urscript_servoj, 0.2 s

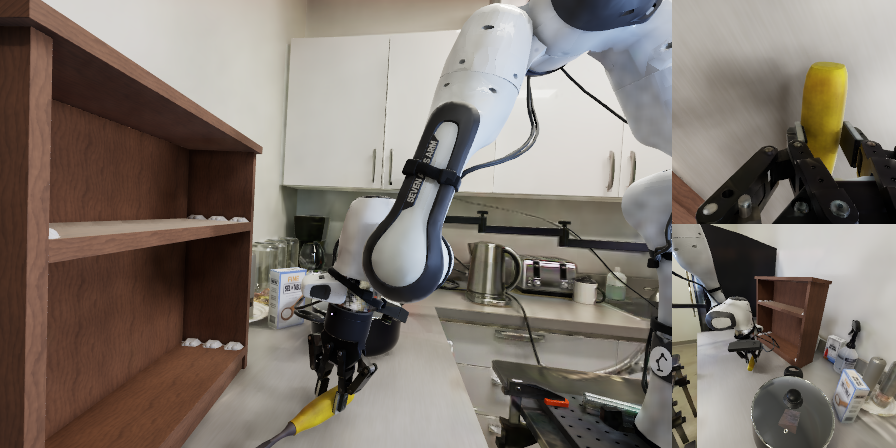R joints 9 27 -5 -138 20 175 -77, 522 12 41, 18 3 -98, -87 47 -15, 34. Camera 424 530 354, 19 -98 -4, -98 -20 5
servoj([0.1553, 0.4744, -0.0933, -2.4107, 0.3513, 3.0489, -1.3525])
rq_move(154)

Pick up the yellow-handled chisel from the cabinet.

servoj([0.0941, 0.5269, -0.0433, -2.3488, 0.3605, 3.0592, -1.3873])
rq_move(254)
